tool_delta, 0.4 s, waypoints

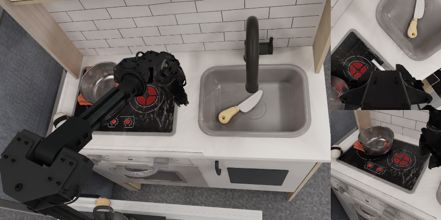R -126 618 317, -1 100 10, 65 8 -76, 41. Camera 764, -21 89 40, 97 23 0

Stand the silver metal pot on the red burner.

R414396500511489473501
